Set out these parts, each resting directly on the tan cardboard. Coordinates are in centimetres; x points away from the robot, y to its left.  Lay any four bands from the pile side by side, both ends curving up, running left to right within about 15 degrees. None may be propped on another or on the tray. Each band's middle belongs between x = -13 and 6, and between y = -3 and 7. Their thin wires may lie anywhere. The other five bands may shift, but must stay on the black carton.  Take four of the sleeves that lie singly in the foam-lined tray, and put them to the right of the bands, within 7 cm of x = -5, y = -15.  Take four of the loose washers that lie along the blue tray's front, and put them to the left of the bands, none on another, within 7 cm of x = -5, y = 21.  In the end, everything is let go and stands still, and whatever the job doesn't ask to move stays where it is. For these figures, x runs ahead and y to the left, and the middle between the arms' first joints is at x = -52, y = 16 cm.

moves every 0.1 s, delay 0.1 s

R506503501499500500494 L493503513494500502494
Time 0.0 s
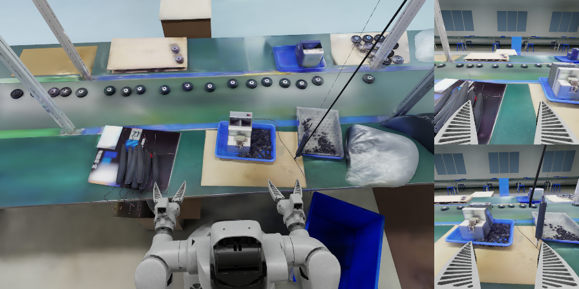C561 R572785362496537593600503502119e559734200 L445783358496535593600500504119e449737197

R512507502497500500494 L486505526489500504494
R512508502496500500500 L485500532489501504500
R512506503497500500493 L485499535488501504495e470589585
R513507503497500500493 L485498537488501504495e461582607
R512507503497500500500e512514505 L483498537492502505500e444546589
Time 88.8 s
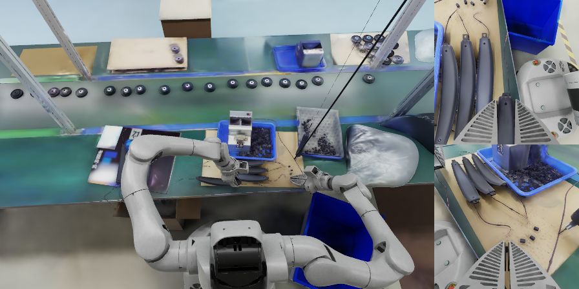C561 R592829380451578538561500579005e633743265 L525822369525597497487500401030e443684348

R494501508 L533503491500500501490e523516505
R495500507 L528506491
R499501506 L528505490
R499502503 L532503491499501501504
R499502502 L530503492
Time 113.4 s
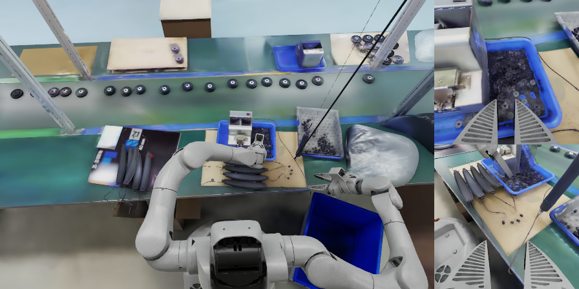C561 R613811369450578538561500579069e634736254 L551823420513584553597500477030e480696346

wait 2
L500504501501500500495
L500509503501500500495
L502510503500500500495
L502509503500500500495
L501507501
L501506500
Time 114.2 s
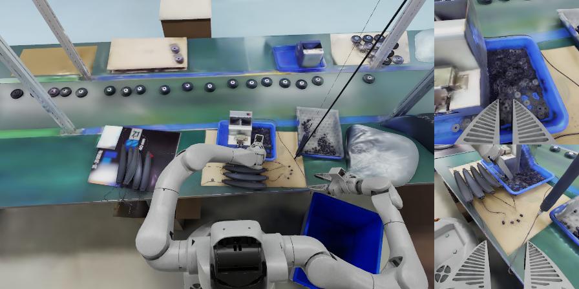C561 R613811369450578538561500579069e634736254 L551827421513583554597500477020e482699345

L501506501
L501505500
L501505500e497507501
L501505501e497508502
L498506501
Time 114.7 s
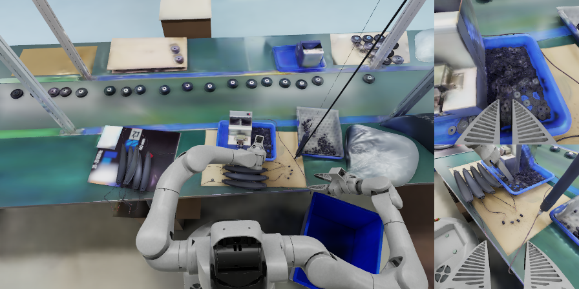C561 R613811369450578538561500579069e634736254 L552829422513583554597500476020e482701345

L499504501
hold
L501501500
hold
hold
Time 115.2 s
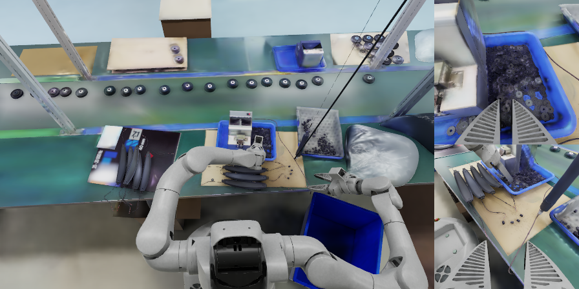C561 R613811369450578538561500579069e634736254 L551831422513583554597500477020e482703345

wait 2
L500499500
hold
L500499500500500500495
L500499500500500500495
L500499500500500500495
L500499500500500500495
L500499500500500500495
L500499500500500500495
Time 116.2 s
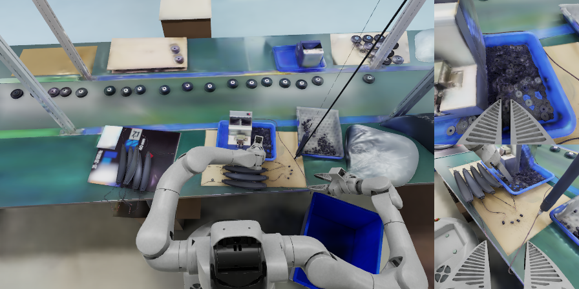C561 R613811369450578538561500579069e634736254 L551831422513583554597500477012e482703345

L500500500500500500495
L500500500500500500495
L500500500500500500509
hold
hold
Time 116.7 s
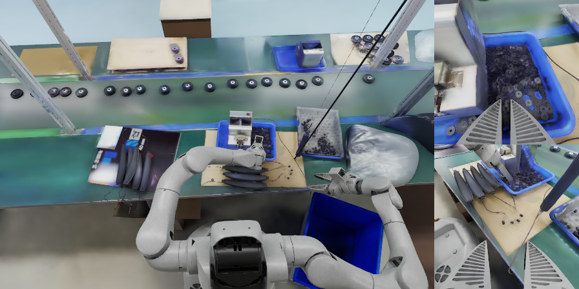C561 R613811369450578538561500579069e634736254 L552830422513583554597500477012e482703345

hold
L500496499
L500491498
L499479493
L497471488
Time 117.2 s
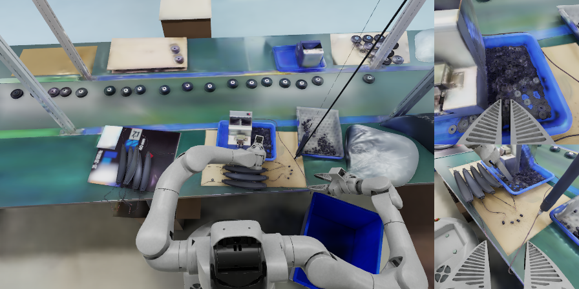C561 R613811369450578538561500579069e634736254 L552827420513584553597501476012e479699346

L491470481
L484474475500501499500
L474485478500503499500
L467493486500504500500
L464498489500504500500
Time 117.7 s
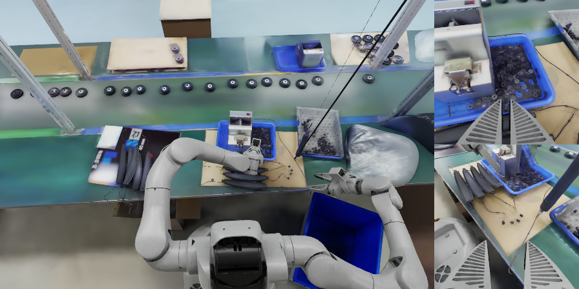C561 R613811369450578538561500579069e634736254 L543818409515584552596500472012e468688348

L476497493500503499500
L475498493500503499500e484483499
L470498490500504500500e481481498
L467496488500505500500
L477496493501503499500
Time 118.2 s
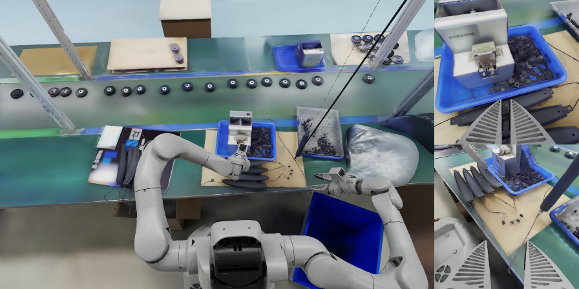C561 R613811369450578538561500579069e634736254 L530818403519584551594500465012e458682348

L476497493500503499500
L471498489500504499500
L465498487500505500500
L477497491500503499500
L477497493501503499500
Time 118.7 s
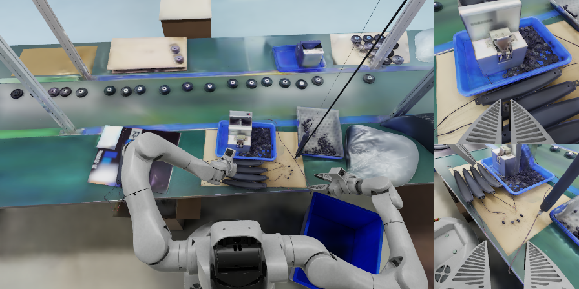C561 R613811369450578538561500579069e634736254 L516818396523584549591500457012e445677346

L471498490501504499500
L467498487500504499500
L478496492500503499500e473497493
L478498492501503499500e471499492
L471502488500504500500
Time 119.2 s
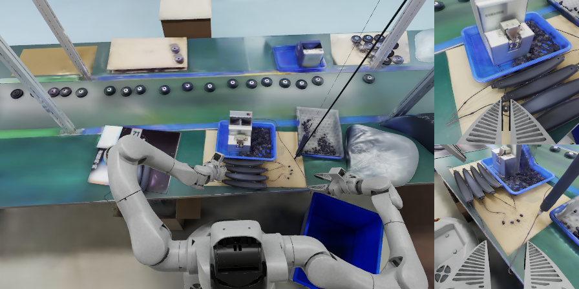C561 R613811369450578538561500579069e634736254 L503817390527583548587500451012e433674342

L470503487500504500500
L481499493
L489506496e479511495
L494512499500501499500e481518498
L491518497
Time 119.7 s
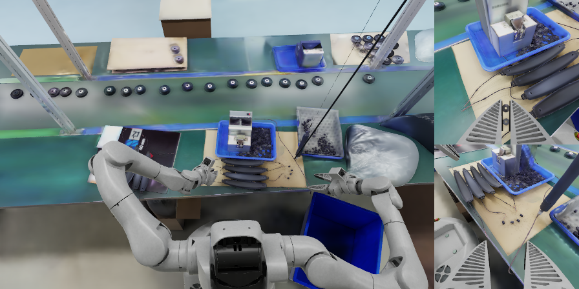C561 R613811369450578538561500579069e634736254 L494819386529583547585501447012e424675339

L493515497
L495512497
L497509499e489512498
L497507500e487512497
L494509499
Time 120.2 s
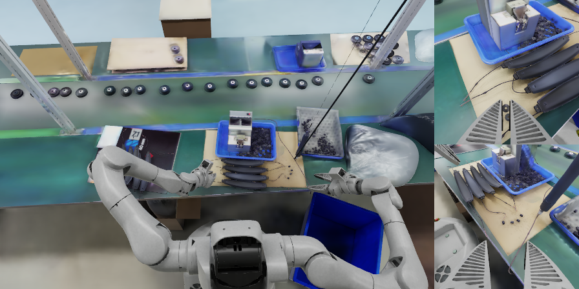C561 R613811369450578538561500579069e634736254 L492824385530583547584500446012e420681339

L495508499
L497507499
L497506499e492508498
L498504500e492507497
L497503500
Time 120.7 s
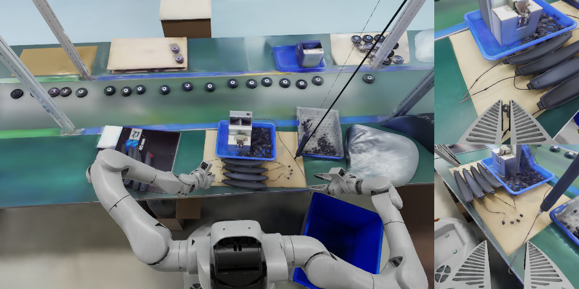C561 R613811369450578538561500579069e634736254 L491827384530583547584500446012e418684338

L498502500
hold
hold
L501503502
L502505503
L502506502
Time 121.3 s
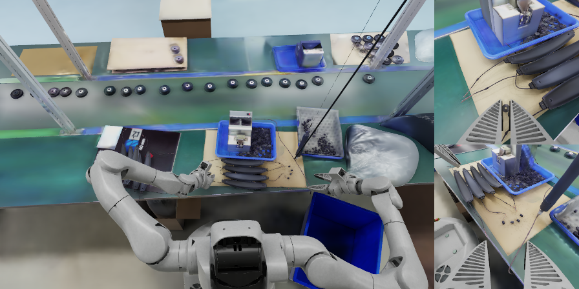C561 R613811369450578538561500579069e634736254 L491828385529583547584500447012e417686338

L502506502
L502504501e497506499
L503504501e496507499
L500506501
L500505501
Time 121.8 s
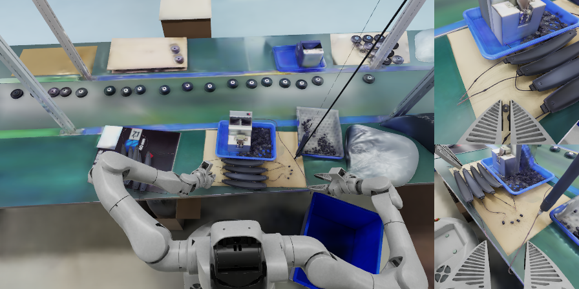C561 R613811369450578538561500579069e634736254 L492830386529583547585500447012e417688339

L501504501
L502503500
L502502500
L502501500
hold
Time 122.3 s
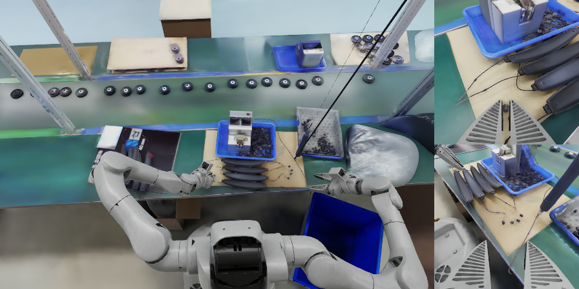C561 R613811369450578538561500579069e634736254 L492832387529583547585500447012e417690339

L501501500500501499514
L501501500500501499508
hold
hold
hold
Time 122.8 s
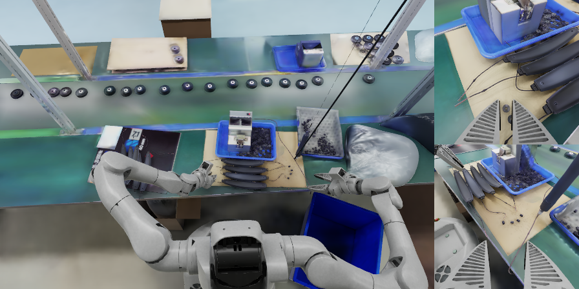C561 R613811369450578538561500579069e634736254 L492832387530583547584500446021e417689339

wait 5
L499496498
L497493496
L494477489
L489464482
L507466494500497501500
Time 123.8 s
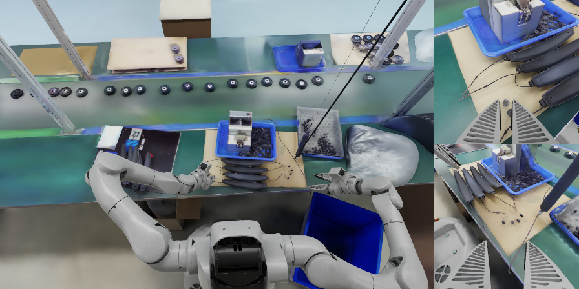C561 R613811369450578538561500579069e634736254 L489825381530584546584499446021e416686338

L525475508499494501500e508494504
L534490510498495501500e520505514
L530504505497495501500
L532505509498495501500
L520503505498497501500
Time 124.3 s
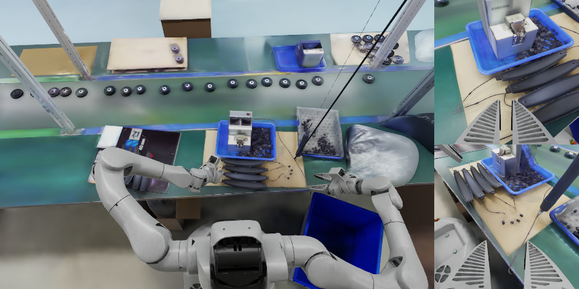C561 R613811369450578538561500579069e634736254 L502818388525584548589499454021e420684340

L521502505498497501505
L527501510499495501505
L535501513499495501500
L521503505499497501500
L522501506499497501500
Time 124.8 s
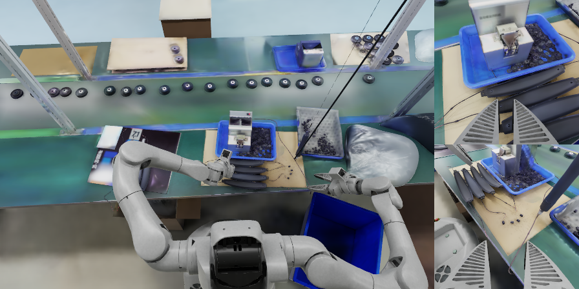C561 R613811369450578538561500579069e634736254 L515818395521585548592499462025e435686346

L528501510498495501500e537498506
L535500513499495500500e545498506
L524498508
L524497509500497500500
L529499511499495501500
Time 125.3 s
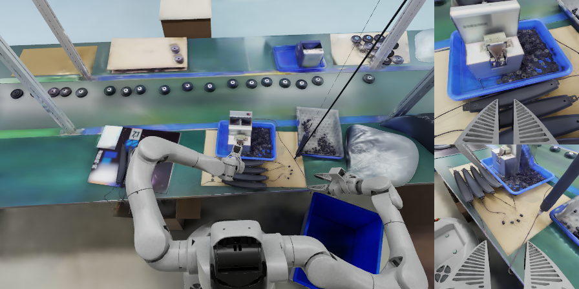C561 R613811369450578538561500579069e634736254 L526818400517586548595499468025e448687349

L535500512499494501500e544501498
L522502504499497501500e534495497
L525498507500498500506
L529497512500495501506
L535499513499495501500
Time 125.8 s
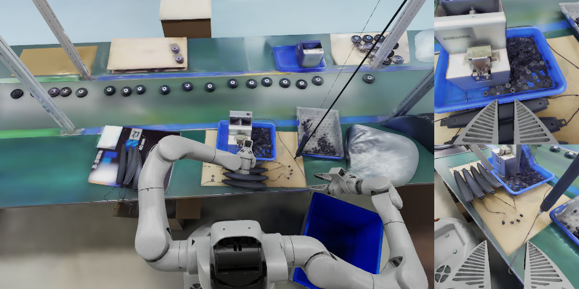C561 R613811369450578538561500579069e634736254 L538817407512586549597499477028e463687349

L523502504e530501492
L519504503499498501500e527502492
L521502508500497500500
L522503507500497500500
L517505502499497501500
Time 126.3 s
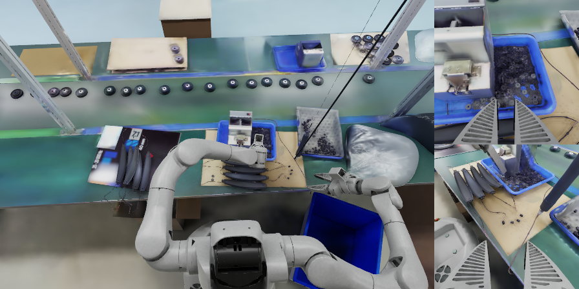C561 R613811369450578538561500579069e634736254 L550818414508586550599500484030e478691346

L511503498
L506507498
L502510499
L501510499
L501508499
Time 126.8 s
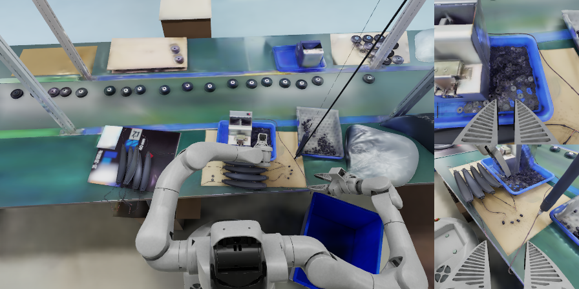C561 R613811369450578538561500579069e634736254 L553821416507587549599500486030e482695345

L502507499
L502507499e498508501
L501507499e498509501
L499509499
L499505499
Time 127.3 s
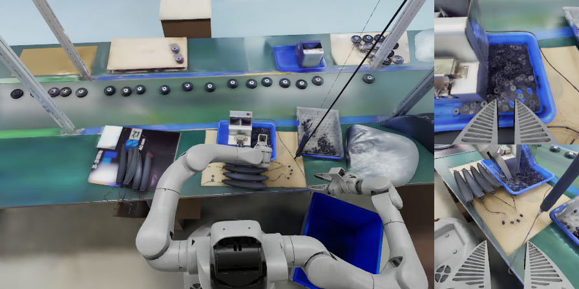C561 R613811369450578538561500579069e634736254 L553824417507587549599500486030e483698345

L501502498
L501501497
L501501497
L501501497
L501501498
L501501498
hold
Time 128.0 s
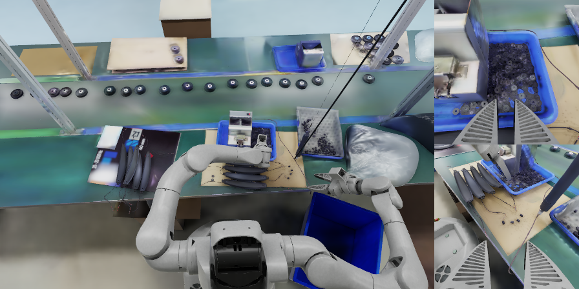C561 R613811369450578538561500579069e634736254 L553824416507587549599500486030e483699345

hold
hold
L500504500500500500495
L501508501500500500495
L500511501500500500495
L500510501500500500495
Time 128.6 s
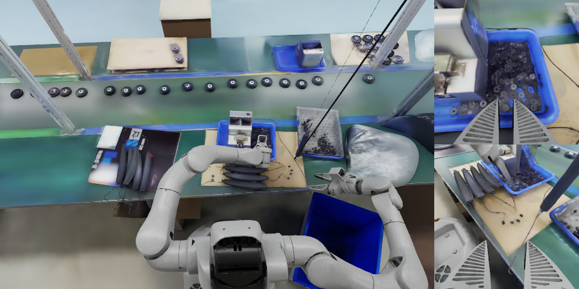C561 R613811369450578538561500579069e634736254 L553826416507587549599500486025e484700344

L500507501500500500495
L500506501
L500506500
L500505500
L500505501
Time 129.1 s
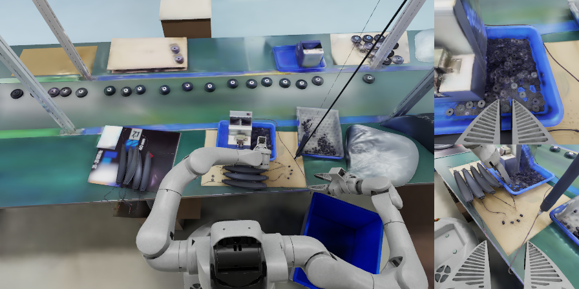C561 R613811369450578538561500579069e634736254 L553830417507587549599500486020e485703344

L500505501
L500505500
L500504500
L499502500
L499501501
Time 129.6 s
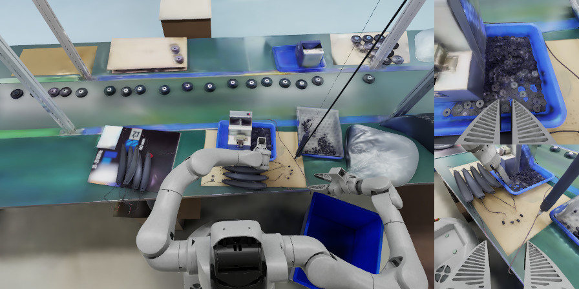C561 R613811369450578538561500579069e634736254 L554832417507587549599500486020e486705343

L500501501
hold
hold
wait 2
L500500500500500500495
L500500500500500500495
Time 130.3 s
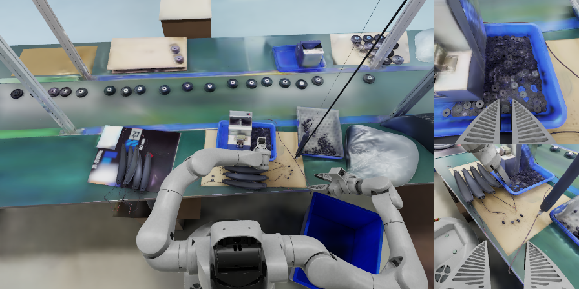C561 R613811369450578538561500579069e634736254 L554832417507587549599500486017e486705343

L500500500500500500495
L500500500500500500495
L500500500500500500495
L500500500500500500495
L500500500500500500495
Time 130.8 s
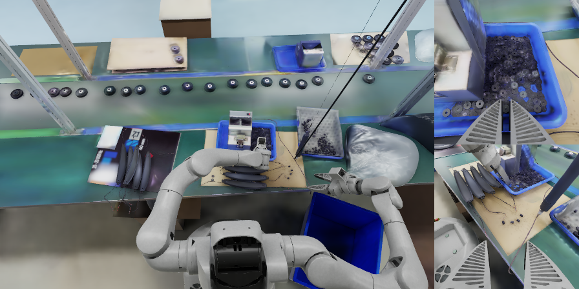C561 R613811369450578538561500579069e634736254 L554832417507587549599500486012e486705343

L500500500500500500495
L500500500500500500509
hold
hold
hold
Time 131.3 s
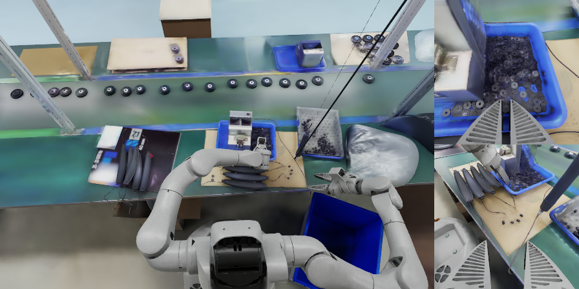C561 R613811369450578538561500579069e634736254 L554832417507587549599500486012e485704344

L500496500
L500491499
L499478496
L499467494
L490465492500501499500
L481468489500503500500
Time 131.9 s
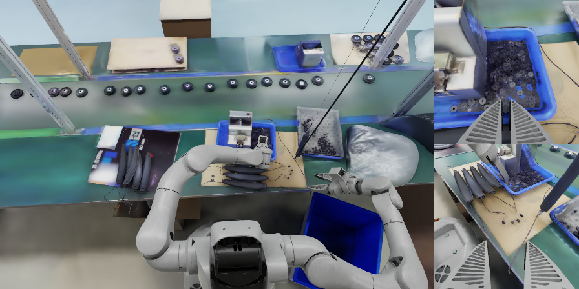C561 R613811369450578538561500579069e634736254 L553824414508587548599500484012e482698345

L470480490500504500500
L466490492500505499500
L462496493500505500500
L474496496500503500500
L475496496500504499500e482481500
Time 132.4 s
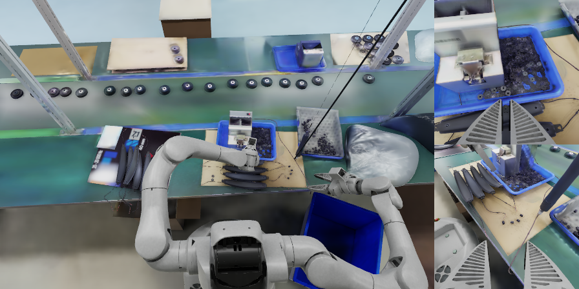C561 R613811369450578538561500579069e634736254 L539818407511588547597500475012e466687348

L470497493500505499500e477478499
L465493493501506500500
L477493497501504499500
L476495496500503499500
L471496493500505499500
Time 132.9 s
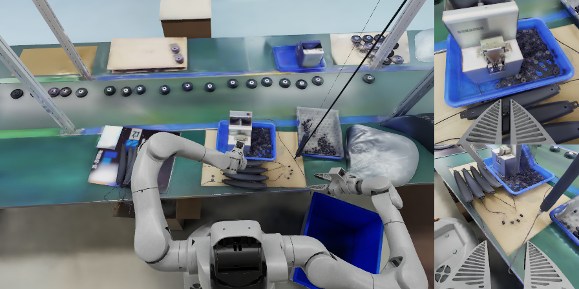C561 R613811369450578538561500579069e634736254 L525818402517588545594500466012e453680348

L465497491500506500500
L476496494500504500500
L476496494501504499500
L471497492501506499500
L466496490500506499500
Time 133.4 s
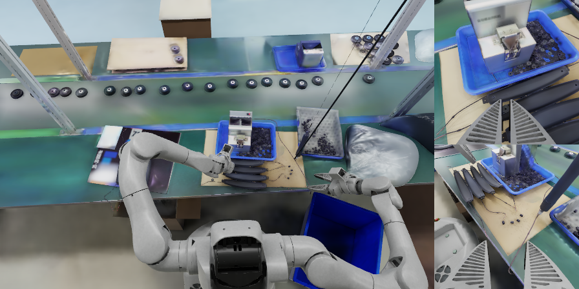C561 R613811369450578538561500579069e634736254 L510819397521588543590500456012e441676345

L478495495500503499500e471496493
L477497495501503500500e470500492
L471501492501505500500
L469503489500505499500
L481498495500503499500
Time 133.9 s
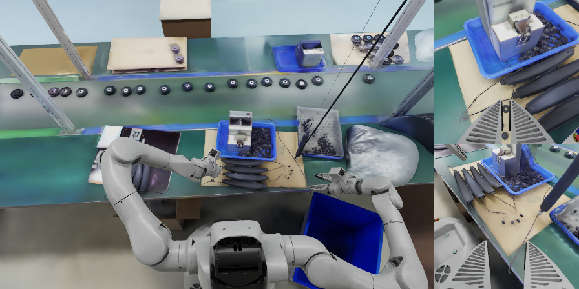C561 R613811369450578538561500579069e634736254 L496819392525587542586500448012e429674341

L490504498
L494510500
L494513499500501499500
L496510500e493511501
L497508501
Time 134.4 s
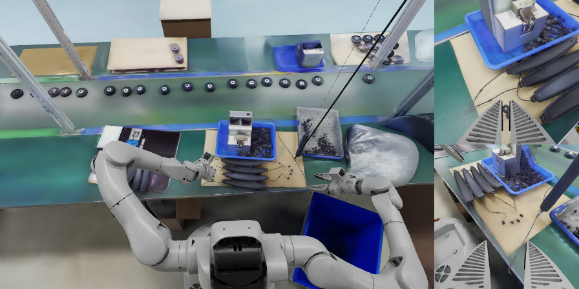C561 R613811369450578538561500579069e634736254 L492824390527587541584500446012e424676340

L498507501
L497506501
L498505501
L498504501
L498504501
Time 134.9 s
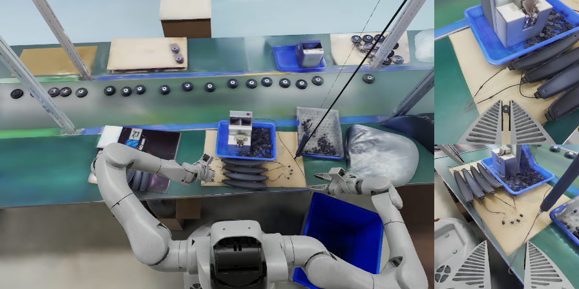C561 R613811369450578538561500579069e634736254 L491827390526587541584500446012e423679340

L499503502
L500501502
L501499502
L501499502
L501499502
L501499502
hold
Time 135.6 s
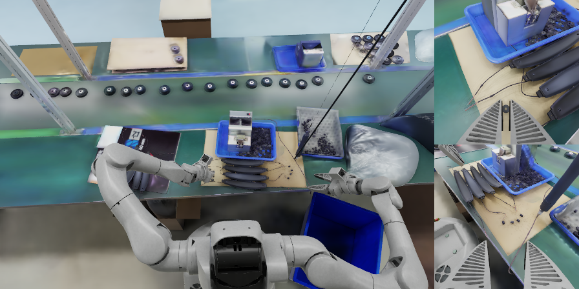C561 R613811369450578538561500579069e634736254 L490828390527587541584499446012e423680340

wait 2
L501502502
L502504503
L503506503
L503506502
L503503501
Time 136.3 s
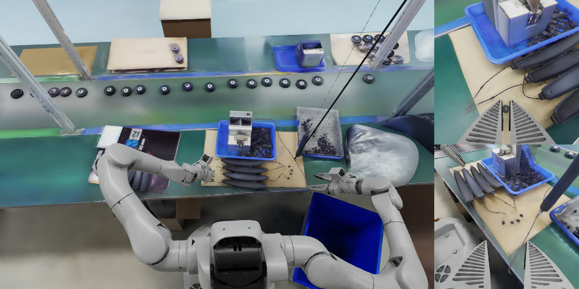C561 R613811369450578538561500579069e634736254 L491830391526587541585499447012e424682341

L503503501
L503503502
L502504502
L502503501
L502502501
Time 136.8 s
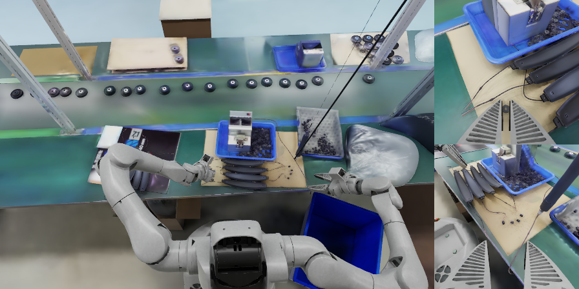C561 R613811369450578538561500579069e634736254 L491831392527587541585499447012e425683342

L503501501
L502501500
hold
L501500500500501500514
L501500500500501500508
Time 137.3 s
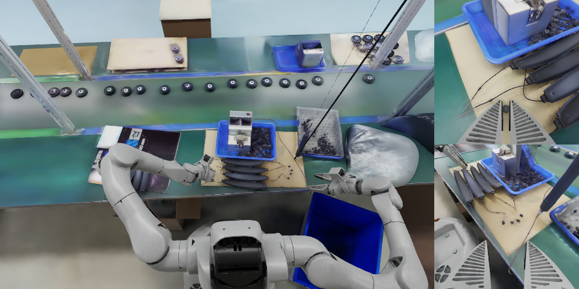C561 R613811369450578538561500579069e634736254 L492832392527587541584499446017e425684342

hold
hold
hold
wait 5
L498496498
L497492497
